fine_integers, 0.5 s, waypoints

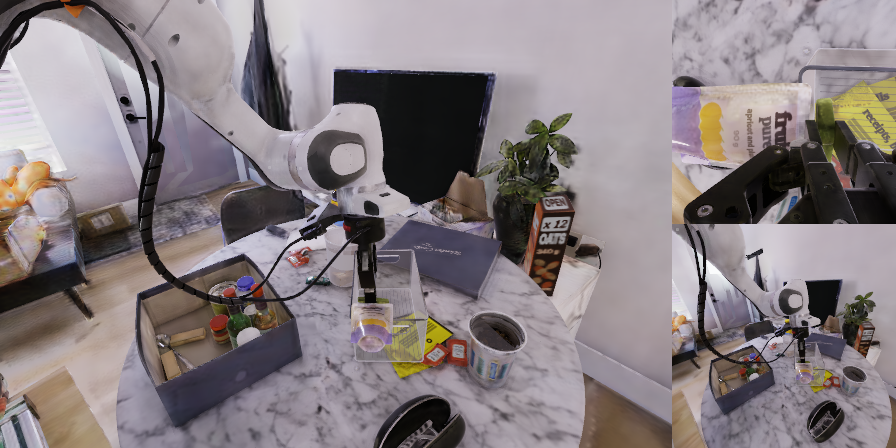R 580 -148 174, -15 -17 -97, 82 53 -22, 17. Camera 179 -436 601, 65 59 -48, 64 -76 -7
58034,-14752,17382,-14654,-27053,3473,1740

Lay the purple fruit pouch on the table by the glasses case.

42610,-15491,11297,-14362,-27346,3385,39
